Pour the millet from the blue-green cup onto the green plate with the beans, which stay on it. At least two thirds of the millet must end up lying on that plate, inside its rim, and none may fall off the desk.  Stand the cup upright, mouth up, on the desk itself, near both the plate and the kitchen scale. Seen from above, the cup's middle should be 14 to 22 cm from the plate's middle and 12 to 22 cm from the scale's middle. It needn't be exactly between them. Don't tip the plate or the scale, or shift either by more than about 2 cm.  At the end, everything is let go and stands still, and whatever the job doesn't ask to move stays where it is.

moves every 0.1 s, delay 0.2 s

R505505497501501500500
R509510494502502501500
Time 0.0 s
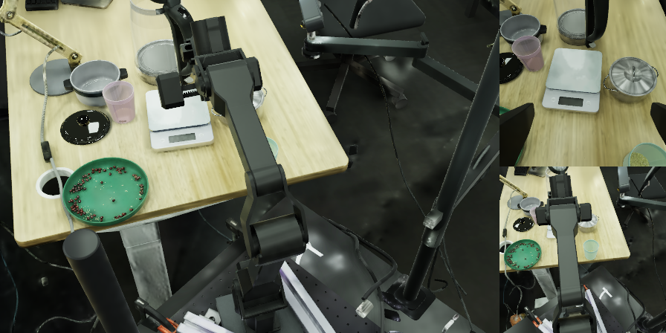C549 R476686468476564573595500532086

R520522486505505501500
R529531479507508502500
R535541476508510502500
R538545475509511502500
R537550477509512501500
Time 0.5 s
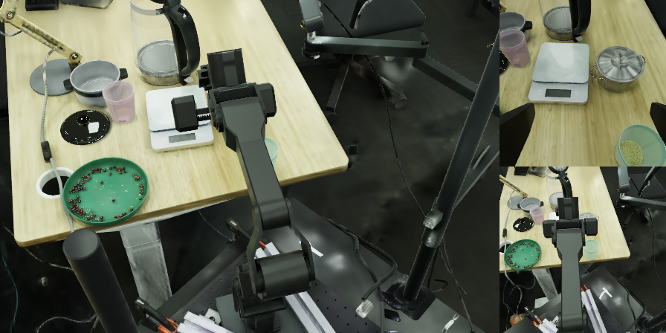C549 R487698460482557580598500522086

R536551479509513500500
R528548485507511500500
R522545491506509500500
R511532498503505500500
R505521501
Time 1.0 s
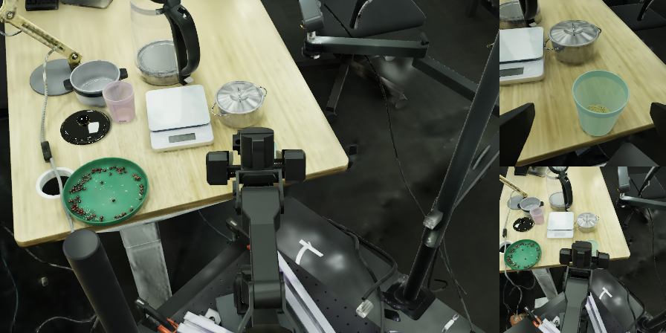C549 R503722451498545589600499503086

R501507502
R501503501
hold
hold
hold
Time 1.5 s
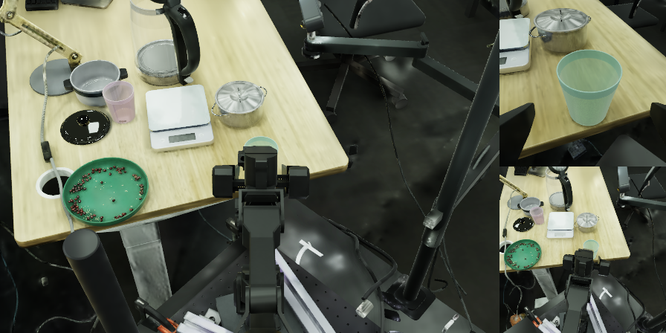C549 R504727451500545589600499500086

R500503504
R500507509
R500518520
R500525529
R500525532
R500523531
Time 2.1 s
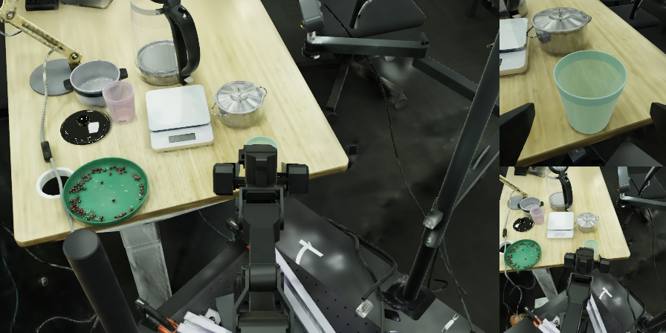C549 R505733459500545589600499500086

R500517525
R500512520
R500507513500500500495
R500504508500500500495
R500501503500500500490
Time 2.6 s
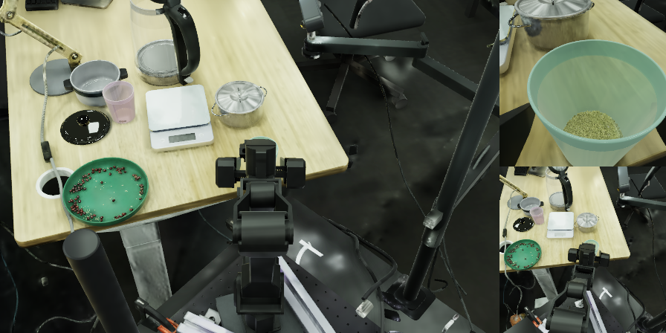C549 R505741470500545590600499500084

R500500501500499500490
R500501500500499500490
R500500500500500500490
R500500500500500500495
R500500500500500500490
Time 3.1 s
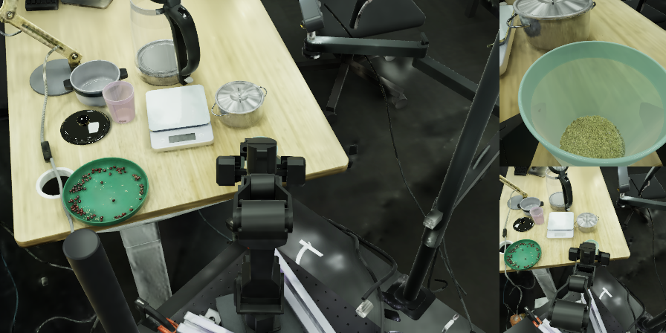C549 R504742471499545590600500501068

R500500500500500500490
R500500500500500500495
R501500500500500500490
R500500500500500500495
R499500500500500500495
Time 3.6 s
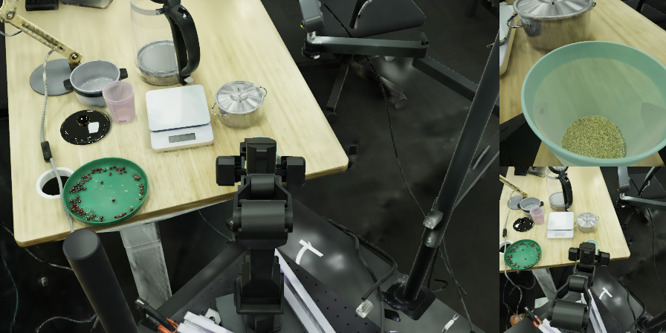C549 R505742471500545589600500501066

R500500500500500500495
R500500500500500500505
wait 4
R500495500
R499489500
R489478498500497500500
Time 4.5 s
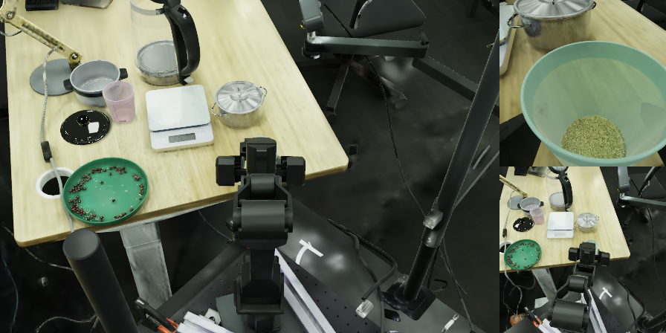C549 R504741471499545589600500501066

R480470496500494500500
R461472492500488500500
R447478490501483500500
R437486488501479500500
R436491487500479500500
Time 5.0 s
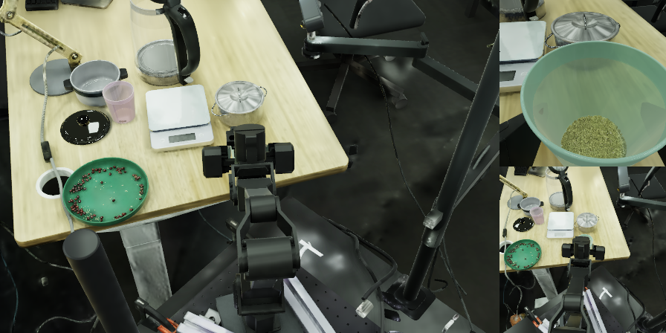C549 R490730468486545588599499516066

R435495487498481504500
R434497487496484509500
R435498487493488514500
R436499487491491518500
R437500487487494520500
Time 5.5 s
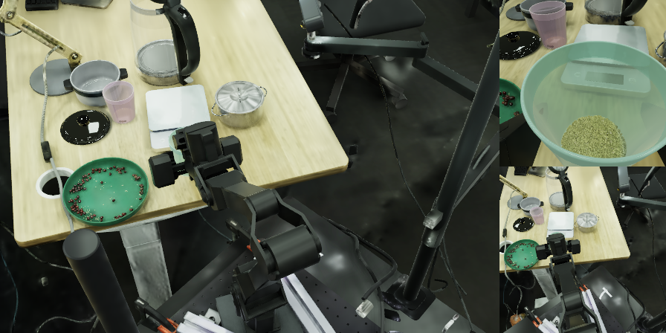C549 R457727461455545577589511545066

R438500487484496521500
R440500488481499522500
R443501488479501523500
R446501489477503522500
R448502489476504522500
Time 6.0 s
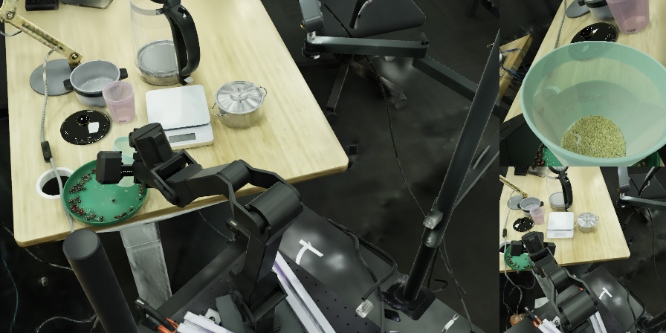C549 R427728455436544563575553539066

R457501491478505518500
R465501493481504515500
R477500496488503510500
R485501497492502506500
R492499498496501503500
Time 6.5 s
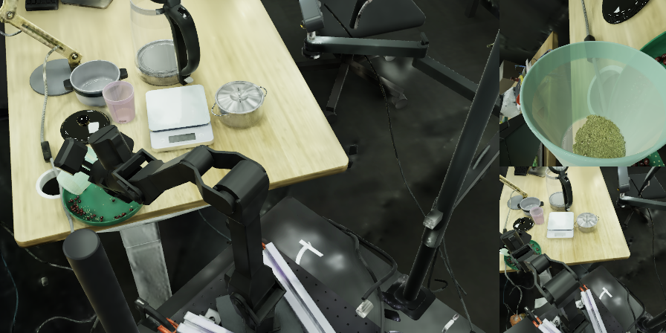C549 R407729452428544553557581510066

R498500500
hold
hold
hold
hold
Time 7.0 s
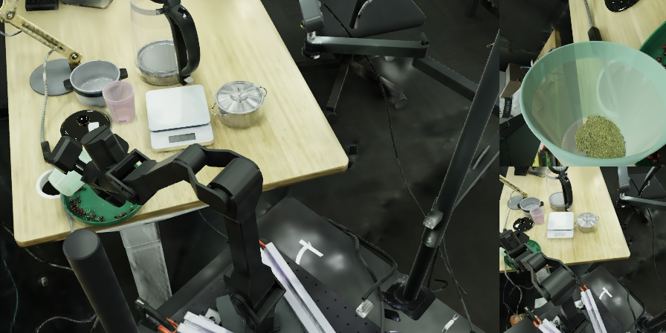C549 R405729451427544553555583507066

hold
R500500500497502502500
R500500500494504504500
R500500500486508510500
R500499500481511514500
R499500500478512516500
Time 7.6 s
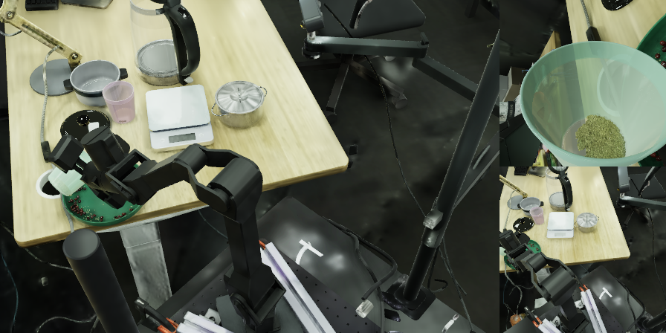C549 R406729452428544553551586497066

R500501500477513516500
R500500500479512515500
R500499500482510514500
R500499500487508511500
R500500500489507510500
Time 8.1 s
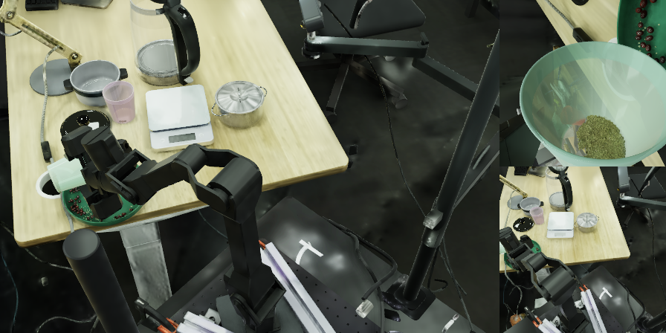C549 R406729452428544554522588457066

R500500500490506509500
R500500500490506509500
R500500500491506508500
R500500500491505508500
R500500500491505508500
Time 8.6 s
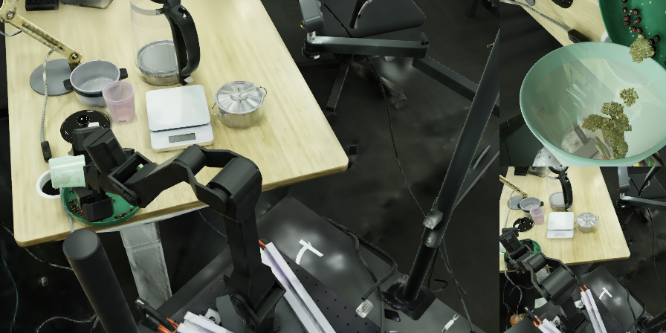C549 R406729452427542555502581441066

R500499500491505509500
R500500500491505508500
R500500500491505508500
R500500500491505508500
R500501500491505508500
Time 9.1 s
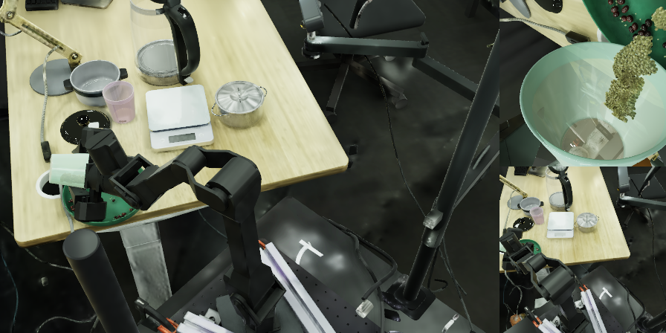C549 R407729453427540555485570430066

R499500499492504507500
R500500500493503506500
R500500500495502504500
R500501500496502503500
hold
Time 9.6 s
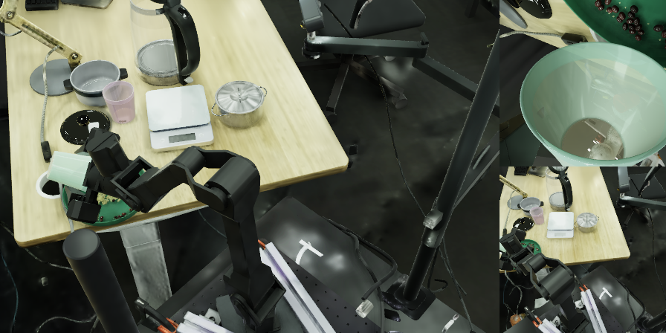C549 R407729453426538556472559424066

hold
hold
hold
R500499500503498496500
R500499500507496493500
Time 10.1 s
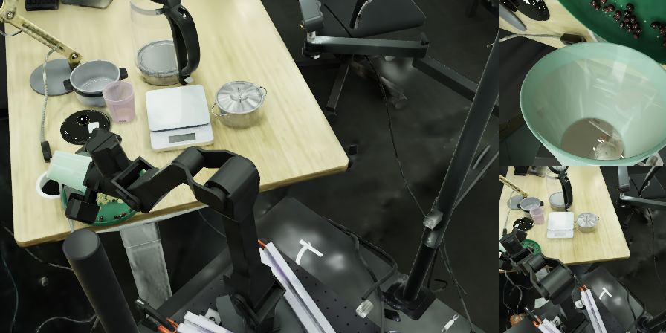C549 R407730452426538556471557423066

R501499501516491485500
R503500501524487478500
R511500504530485473500
R517500506534484471500
R525500509535484471500
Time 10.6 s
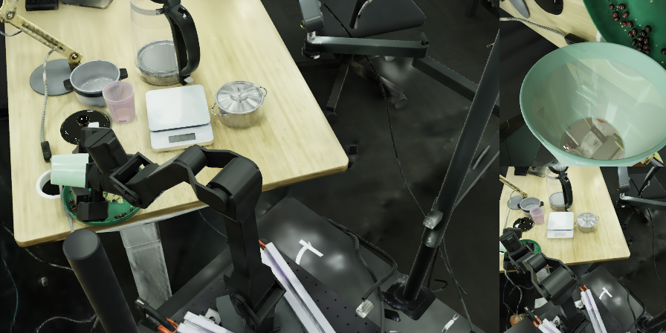C549 R408729453428543555504581442066

R529501510536485470500
R534500512536486470500
R535500513534487470500
R538500513533488468500
R540500513532489467500
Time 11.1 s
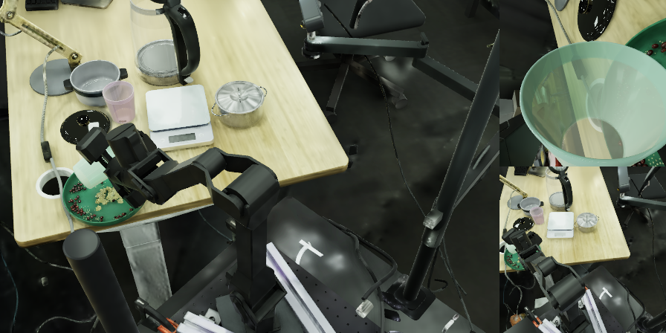C549 R422728458435544562557582502066

R543500515530490467500
R545500516529491466500
R549503517525493466500
R551506517523495467500
R546516516515500477500
